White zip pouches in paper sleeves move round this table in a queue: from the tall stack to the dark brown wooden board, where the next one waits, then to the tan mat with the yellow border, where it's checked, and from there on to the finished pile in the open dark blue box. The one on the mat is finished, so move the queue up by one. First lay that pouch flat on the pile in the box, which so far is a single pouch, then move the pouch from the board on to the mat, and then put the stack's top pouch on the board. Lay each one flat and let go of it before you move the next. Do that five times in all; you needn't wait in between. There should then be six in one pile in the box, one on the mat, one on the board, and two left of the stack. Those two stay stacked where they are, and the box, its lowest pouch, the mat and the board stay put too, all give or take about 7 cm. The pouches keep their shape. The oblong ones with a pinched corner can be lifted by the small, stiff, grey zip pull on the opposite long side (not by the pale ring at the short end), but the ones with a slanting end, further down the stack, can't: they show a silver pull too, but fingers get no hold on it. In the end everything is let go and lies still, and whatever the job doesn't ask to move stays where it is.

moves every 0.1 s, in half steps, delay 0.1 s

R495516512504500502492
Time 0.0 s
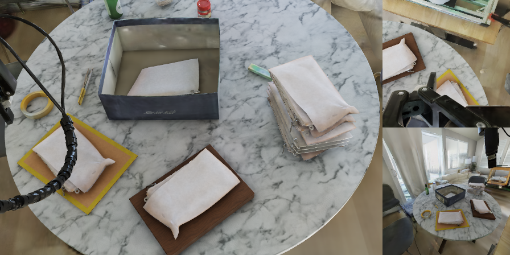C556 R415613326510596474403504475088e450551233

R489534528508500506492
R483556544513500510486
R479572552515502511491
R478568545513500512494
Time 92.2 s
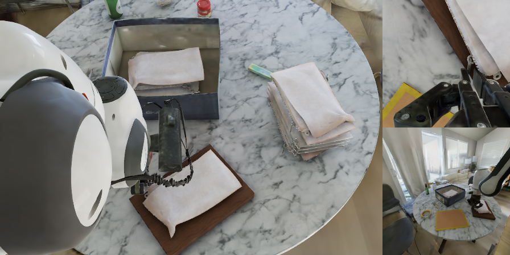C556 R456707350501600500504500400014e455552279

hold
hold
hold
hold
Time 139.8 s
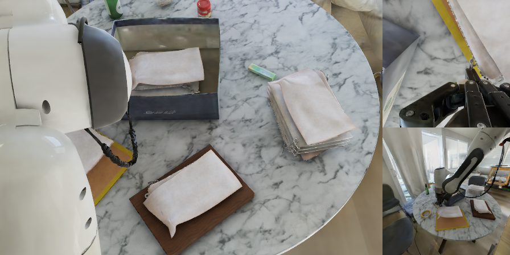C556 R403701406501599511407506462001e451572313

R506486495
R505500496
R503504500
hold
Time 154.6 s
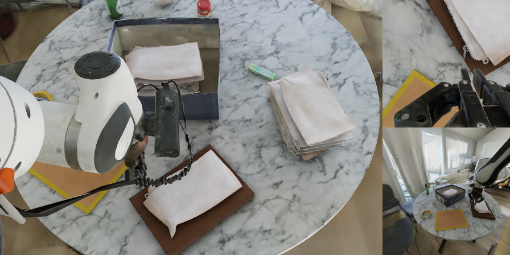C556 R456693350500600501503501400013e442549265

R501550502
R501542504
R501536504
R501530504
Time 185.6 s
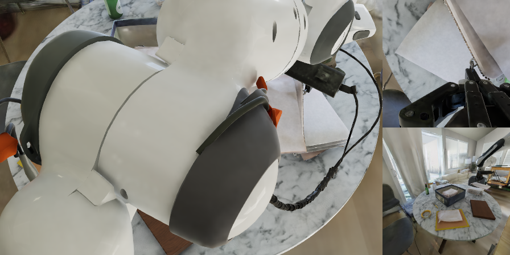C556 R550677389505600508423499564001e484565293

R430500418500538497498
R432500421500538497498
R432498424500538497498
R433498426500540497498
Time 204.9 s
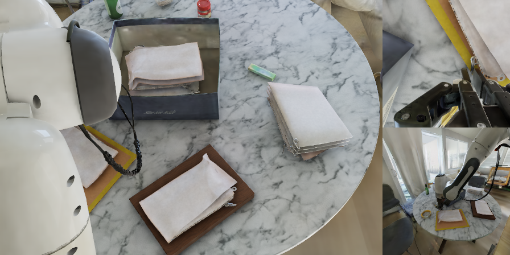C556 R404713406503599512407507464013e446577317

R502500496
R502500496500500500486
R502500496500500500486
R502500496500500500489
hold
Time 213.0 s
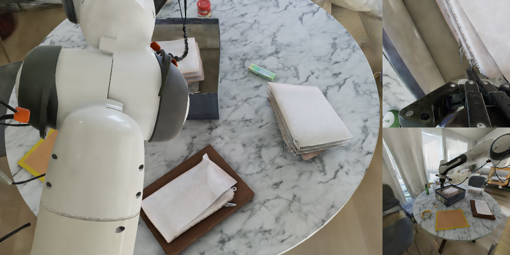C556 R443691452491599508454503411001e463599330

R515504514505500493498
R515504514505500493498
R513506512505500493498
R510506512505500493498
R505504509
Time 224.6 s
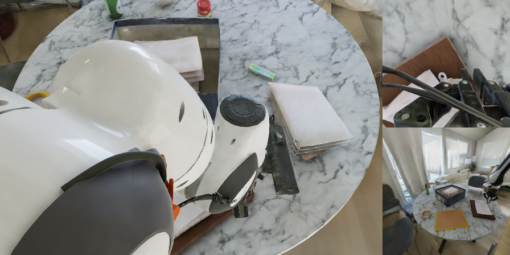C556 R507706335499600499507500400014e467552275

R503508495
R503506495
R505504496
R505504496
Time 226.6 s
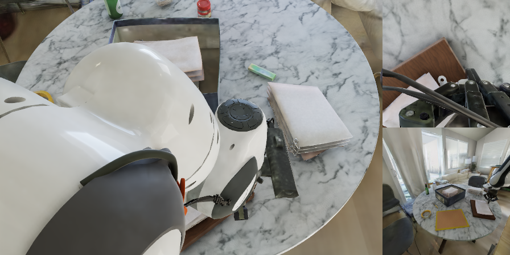C556 R508708334500600499506499400001e468552276

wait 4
R500486500
R500476500
R499452498
R495434497
R493414495
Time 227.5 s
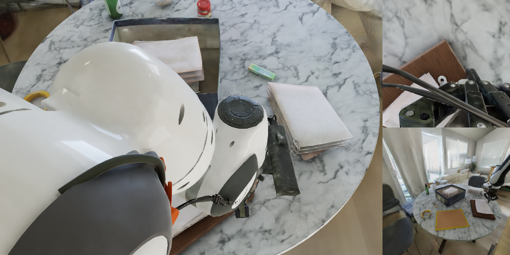C556 R509705335501600500505500400001e465551274

R492404497
R492426497
R492452497
R493480495
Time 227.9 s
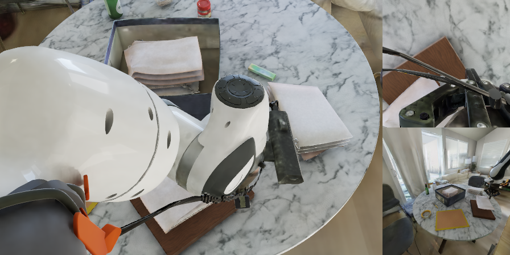C556 R509693335502600500505500400001e455549267

R492498494500498506498
R492504494500498506498
R493504495500498506498
R497502497
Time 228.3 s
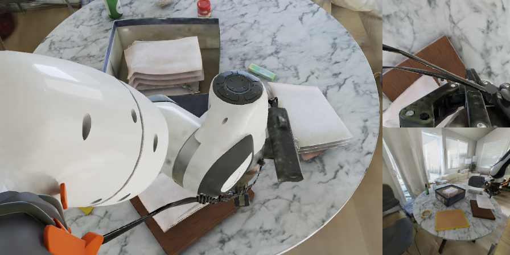C556 R508691335502600500505500400001e453549265

hold
hold
hold
hold
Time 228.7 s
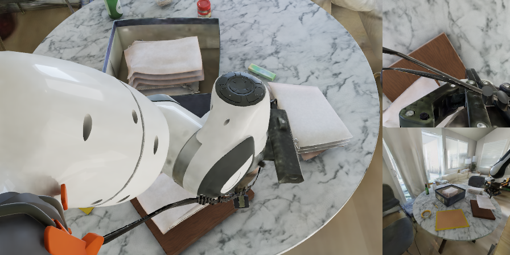C556 R508692334500600500506500400001e453549265

hold
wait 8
R486496502498504501499
R471492504498508501499
R444492509500518500499
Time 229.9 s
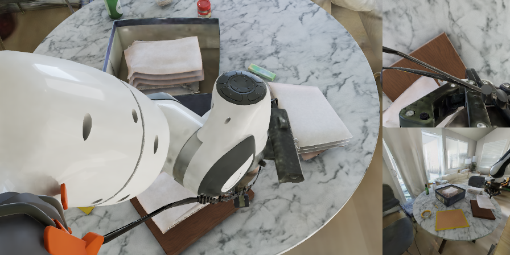C556 R507691334500600500505500400001e453549265

R417492514500526497499
R424492510500524497499
R416496504499526496498
R414498498500528494499
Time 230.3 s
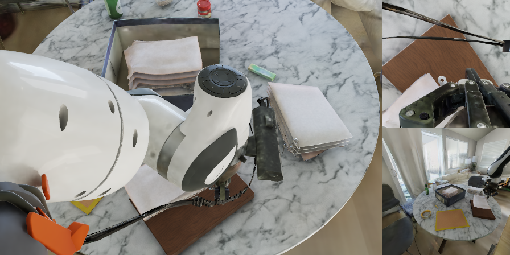C556 R498691338498600500496500400001e450549264

R405502497500532494499
R422500496500526494499
R422502496502528493499
R421504497502530493499
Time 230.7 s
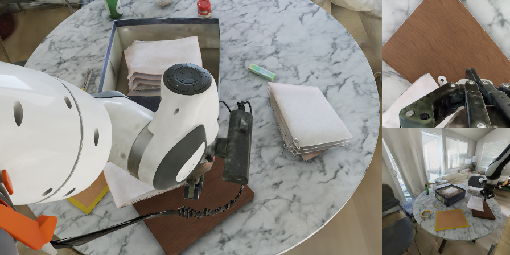C556 R485692339497600499483498401001e446549262

R412506499502534493499
R429506498502528493499
R429506500503528492499
R428506502503530492499
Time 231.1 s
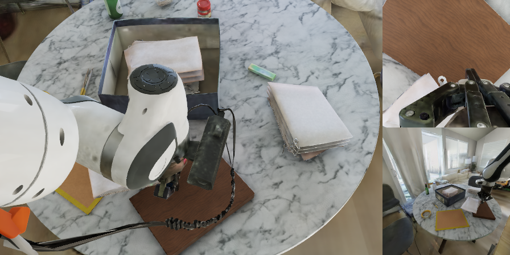C556 R473693340496600498470497405001e442549261

R419508504505534490499
R434506504505526490499
R433508502505528490499
R430508505505530490499
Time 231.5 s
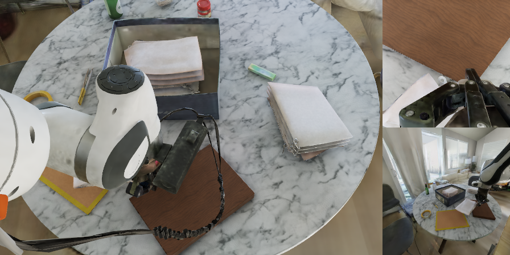C556 R461694341497600497457496410001e440549260

R421510507505534490499
R434508506506526492499
R431510509506528495499
R427512513506530495499
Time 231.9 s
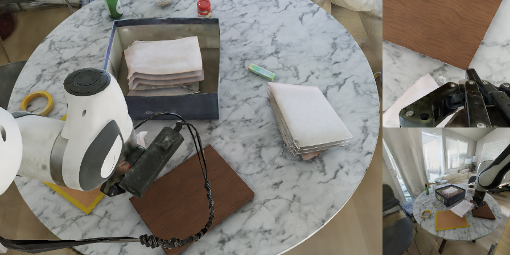C556 R449695342498600497445497416001e438550260

R414514516506534495499
R426512516505526496499
R422514517506526498499
R420516521506528498499
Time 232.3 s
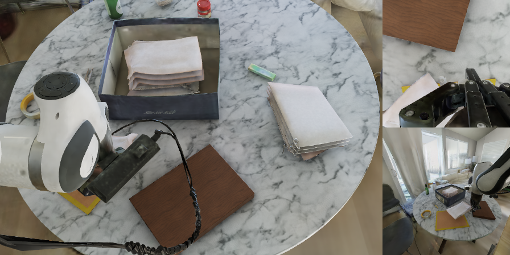C556 R438697343499600497434498425001e436550261

R410520522506532498499
R428518520505526496499
R429524522504526499499
R432528522504526499499
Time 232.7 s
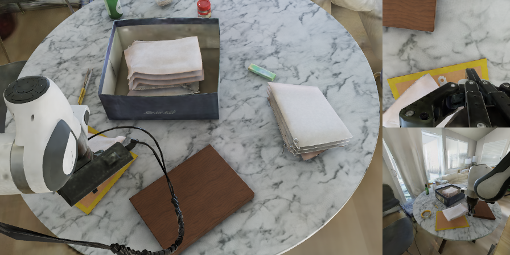C556 R426699344500600498424499434001e438550266

R432530522504524502499
R435536519504522505499
R440538520505518506499
R445538516504516507499e591526596
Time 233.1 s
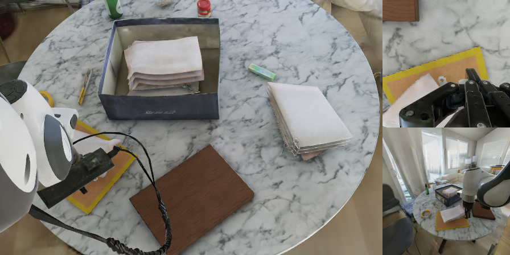C556 R420703346504600498418502443001e445551275

R452532512503512510499
R457528508502508509499
R463524506504504507499
R467520505504502505499
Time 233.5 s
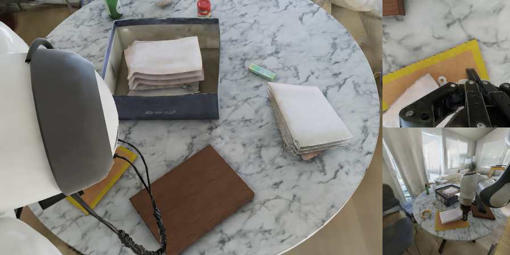C556 R416708347502600497415500448001e455554286

R470514505505502503499
R474514504505502503499
R477514504507500502499
R480514504508500503499
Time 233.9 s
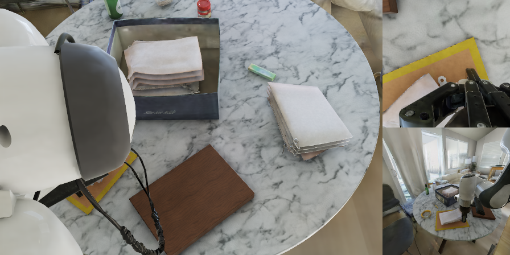C556 R415711347502600496414500449001e457556290

R479514503507500505499
R479510503507500505499
R479504503505500503499
R479502500505500503498
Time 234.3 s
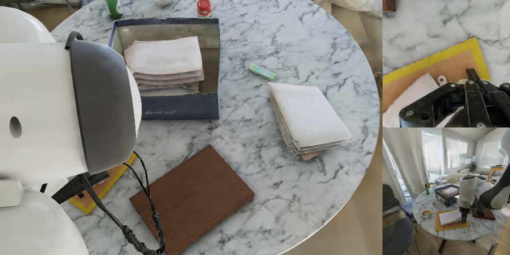C556 R415712347501600497414500449001e458557292

R480502501
R482502500
R483500499
R489500499
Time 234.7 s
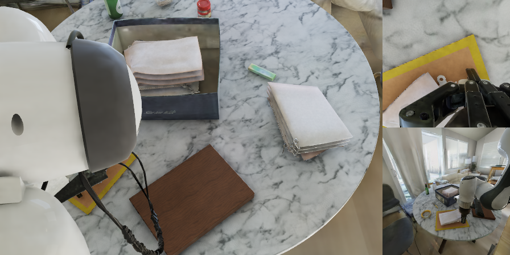C556 R413713348501600498414500449001e458557293

R494500500
hold
hold
hold
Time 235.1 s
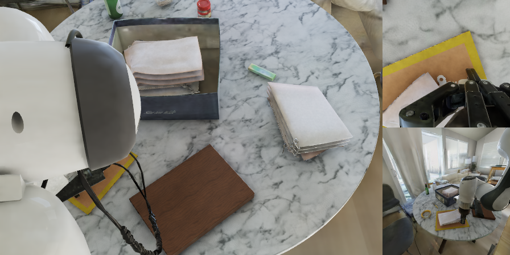C556 R412713348500600500414500449001e457558293

hold
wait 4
R502500499500498500514
R502498499500500500513
R502498499500500500510
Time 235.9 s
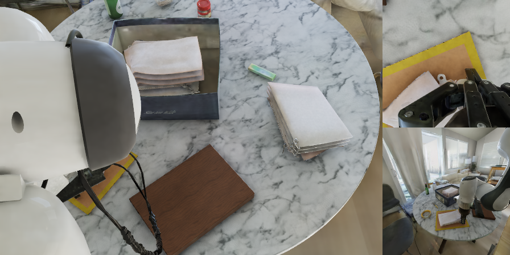C556 R412713348500600500414500449008e457558293

hold
hold
hold
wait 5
R502490499
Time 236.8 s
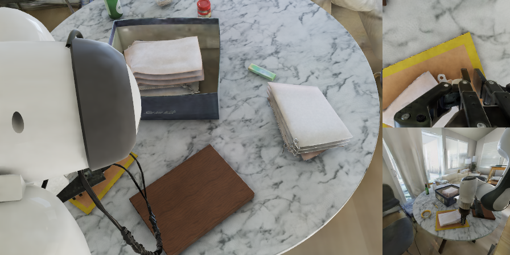C556 R412713347500600499414500449014e457557293

R503482497
R505464496
R507450496
R536438506502498496493
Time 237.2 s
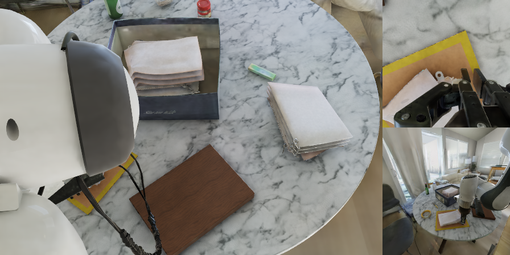C556 R411710347497600499414497450014e456556289

R569430512501498492493
R596442520501500489488
R610454524502500487493e391484404
R609458528502498487495
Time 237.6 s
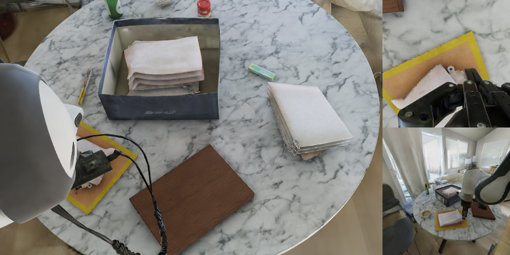C556 R418702349496600499413495451002e448551277

R574468521501498492500
R562474520
R558478521497500500500
R568478524
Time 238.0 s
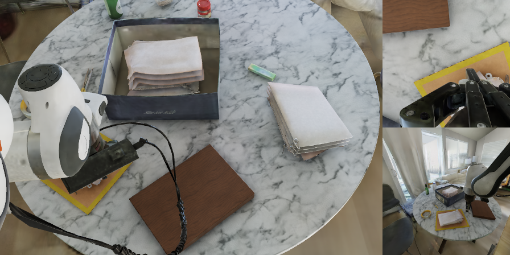C556 R434698353501600501412502452000e440551270

R550482521
R555482524
R559480529495500504500
R571478534495500504500
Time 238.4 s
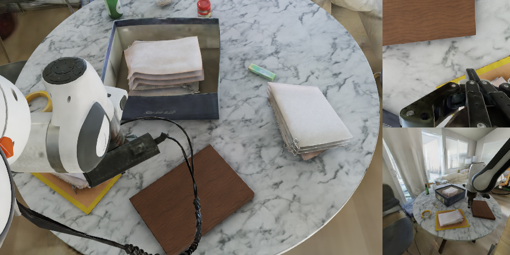C556 R444697355502600502412502453000e441550270

R556482531495500504500
R559482531495500504500
R560484533494498505500
R570484535494498505500
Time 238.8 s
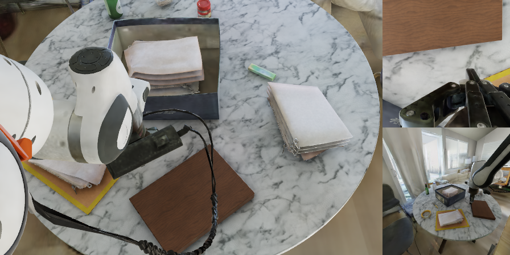C556 R456695358503600503411504455000e443550271

R551488532492498507500
R556490534494500508500
R560490536494500508500
R572490538494500508500
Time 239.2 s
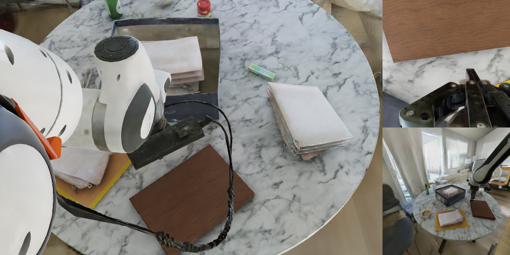C556 R466693361503600502410504456000e448550273

R557492533494498508500
R558492534494500508500
R564492535495500507500
R575490538495500507500
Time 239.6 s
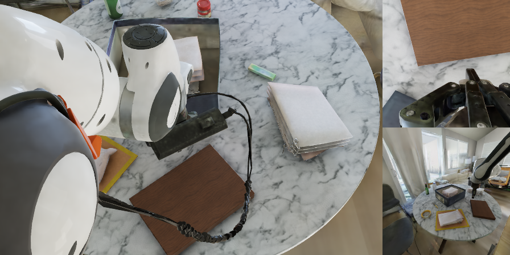C556 R477691364503600502409504458000e455551275

R560494533495500507500
R566496533494500508500
R571496534494500508500
R582494537495500507500
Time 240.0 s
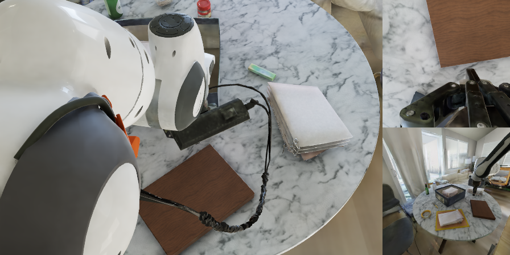C556 R487689368503600502409504459000e461552277

R566498530495500507500
R569500531495500507500
R573500532494500508500
R585498535494500505500
